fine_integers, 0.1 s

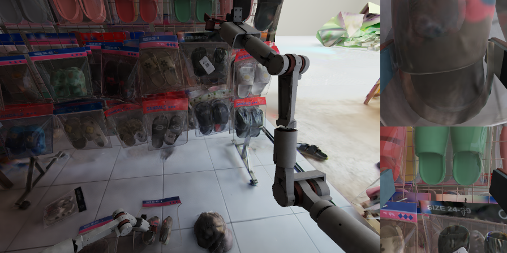R 785 -82 1017, 88 37 30, 38 -92 0, 77. L 535 225 43, 22 -23 -95, -14 -97 20, 69. Base. Camera 108 1 1015, 83 1 -55, 1 -100 0
78529,-8245,101682,-16568,-3325,-22645,7696,53482,22502,4340,28973,-1771,3457,6912,0,0,0

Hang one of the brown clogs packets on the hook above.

78518,-8233,101683,-16565,-3321,-22641,7810,53766,22723,5676,28997,-1777,3483,2885,0,0,-3
